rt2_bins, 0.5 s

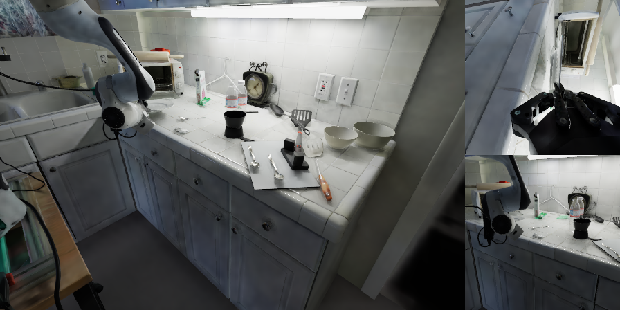R 577 206 63, 66 71 -27, 19 19 96, 5. Camera 133 -776 419, 62 60 -51, 70 -71 1

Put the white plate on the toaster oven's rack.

0 128 128 128 128 128 129 255
